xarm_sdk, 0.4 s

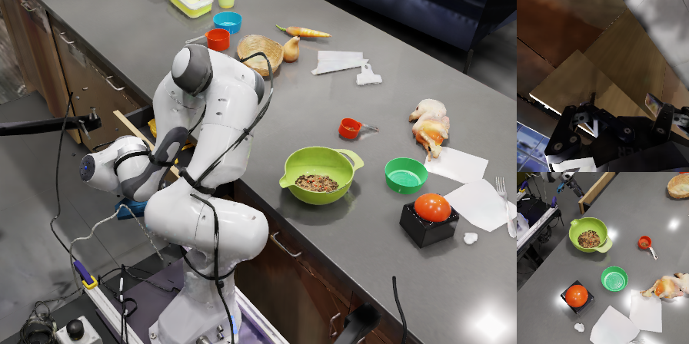R 175 468 -114, 67 4 -74, -51 74 -43, 88. Camera -421 -673 1138, 47 56 -68, 77 -64 0
arm.set_servo_cartesian([174.6, 468.0, -114.3, -150.1, 31.2, -128.9])
arm.set_gripper_position(850)

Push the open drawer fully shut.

arm.set_servo_cartesian([254.4, 467.7, -116.0, -132.3, 36.3, -120.4])
